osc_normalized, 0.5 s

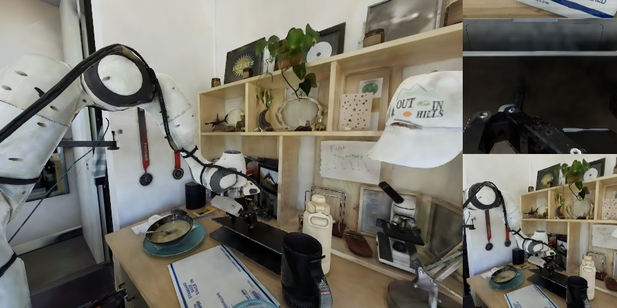R 648 14 76, 19 5 -98, -13 99 2, 88. Camera 163 -481 483, 65 75 -12, 76 -65 0

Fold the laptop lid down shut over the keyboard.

[-0.028, -0.006, -0.172, -0.002, 0.039, -0.002, -1.00]
